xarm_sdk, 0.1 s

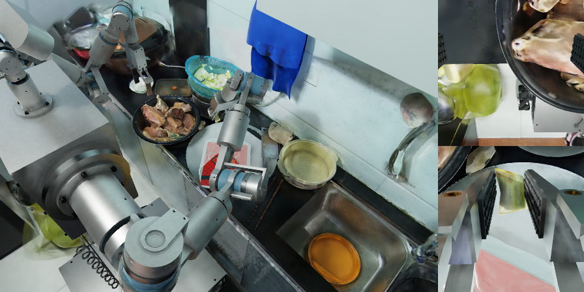R 554 89 120, 17 45 -88, 94 -35 0, 23. L 413 403 145, 0 1 -100, -2 -100 -1, 92. Camera -21 -562 979, 43 47 -77, 74 -67 1
right.set_servo_cartesian([554.4, 89.1, 119.9, 179.8, -28.8, 69.6])
right.set_gripper_position(209)
left.set_servo_cartesian([413.0, 402.5, 144.6, -179.2, -0.2, -1.0])
left.set_gripper_position(837)

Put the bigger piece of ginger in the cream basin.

right.set_servo_cartesian([625.5, -20.8, 114.0, 177.3, -30.6, 63.4])
right.set_gripper_position(172)
left.set_servo_cartesian([413.0, 402.8, 144.6, -179.2, -0.2, -1.0])
